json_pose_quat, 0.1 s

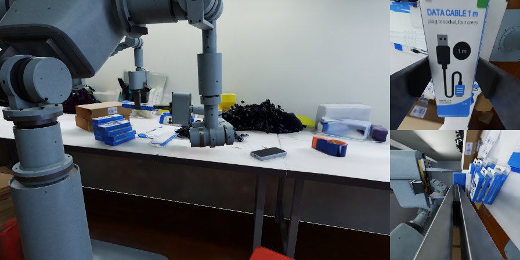R 418 -45 186, 0 100 4, 2 4 -100, 0. L 418 42 185, 1 2 -100, -100 -1 -1, 62. Camera -647 -542 382, 93 26 -26, 27 -96 0
{"right": {"position": [0.418, -0.045, 0.186], "rotation": [0.720, -0.694, -0.007, -0.004], "gripper": 0.000}, "left": {"position": [0.418, 0.042, 0.185], "rotation": [0.011, -0.712, 0.702, 0.003], "gripper": 0.062}}

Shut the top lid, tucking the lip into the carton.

{"right": {"position": [0.418, -0.042, 0.186], "rotation": [0.719, -0.695, -0.009, -0.003]}, "left": {"position": [0.417, 0.038, 0.186], "rotation": [0.000, -0.713, 0.701, -0.002], "gripper": 0.048}}
